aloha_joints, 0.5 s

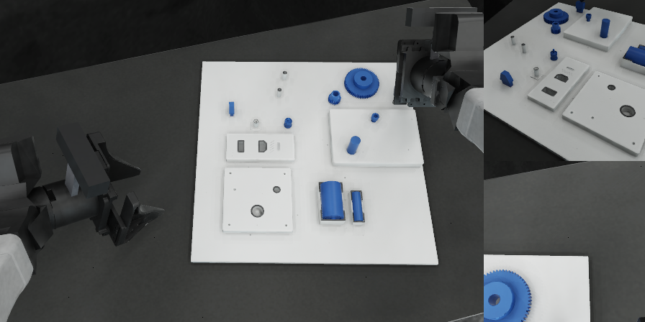R joints -14 128 100 -18 1 1, 549 -387 55, 68 -18 -71, -26 -97 -1, 32. L joints -6 120 87 -18 58 45, 471 76 90, 25 -88 -41, -96 -28 1, 73. Camera 169 6 763, 42 -11 -90, -27 -96 -1
[-0.105, 2.091, 1.513, -0.306, 1.010, 0.794, 0.99, -0.245, 2.230, 1.745, -0.309, 0.009, 0.015, 0.43]

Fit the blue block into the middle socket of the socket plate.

[-0.105, 2.091, 1.513, -0.305, 1.010, 0.794, 0.99, -0.247, 2.291, 1.780, -0.270, 0.013, 0.019, 0.43]
